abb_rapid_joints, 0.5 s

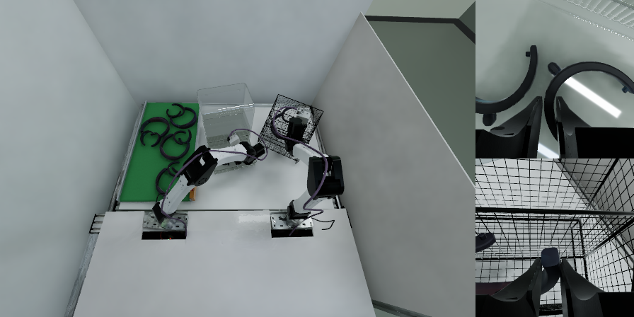R joints 0 92 50 19 33 6, 442 -370 162, 79 -51 -34, -49 -86 14, 16. L joints -51 138 108 -57 -46 -91, 344 -30 29, 62 37 -69, 57 -82 6, 12. Camera -164 1 964, 47 -4 -88, -2 -100 4
T_ROB_R: MoveAbsJ [-0.4,91.7,49.6,18.8,33.3,5.7], vmax, fine, tool0;
T_ROB_R: g_MoveTo 15.8;
T_ROB_L: MoveAbsJ [-50.9,137.6,107.6,-56.6,-46.5,-90.8], vmax, fine, tool0;
T_ROB_L: g_MoveTo 11.5;

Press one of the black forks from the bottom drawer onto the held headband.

T_ROB_R: MoveAbsJ [-0.6,86.9,58.5,2.6,33.0,5.7], vmax, fine, tool0;
T_ROB_R: g_MoveTo 0.0;
T_ROB_L: MoveAbsJ [-51.6,132.4,112.3,-65.6,-42.3,-91.8], vmax, fine, tool0;
T_ROB_L: g_MoveTo 0.0;
